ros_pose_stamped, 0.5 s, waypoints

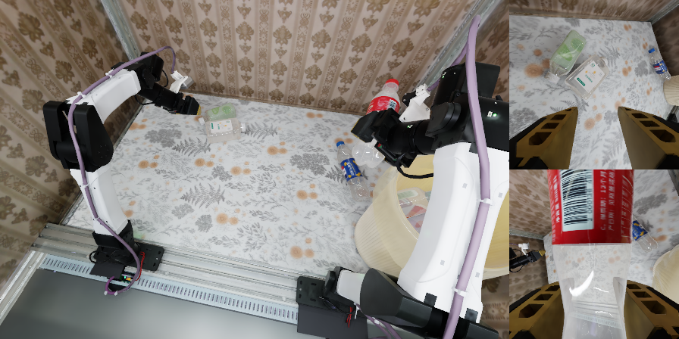R 278 -280 355, 54 33 -77, -20 -85 -50, 52. L 468 227 167, 33 -58 -75, -36 -81 47, 53. Camera -92 -100 751, 53 10 -84, 19 -98 0
right_pose: {position: {x: 0.2779, y: -0.2797, z: 0.3549}, orientation: {x: -0.927, y: 0.166, z: -0.253, w: 0.223}}
right_gripper: {position: 0.0523}
left_pose: {position: {x: 0.4677, y: 0.2268, z: 0.1673}, orientation: {x: 0.927, y: -0.127, z: 0.215, w: 0.281}}
left_gripper: {position: 0.0532}

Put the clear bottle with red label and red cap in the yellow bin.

right_pose: {position: {x: 0.2232, y: -0.4034, z: 0.3631}, orientation: {x: -0.929, y: 0.186, z: -0.319, w: -0.003}}
right_gripper: {position: 0.0120}
left_pose: {position: {x: 0.5082, y: 0.2730, z: 0.1139}, orientation: {x: 0.887, y: -0.330, z: 0.268, w: 0.182}}
left_gripper: {position: 0.0527}
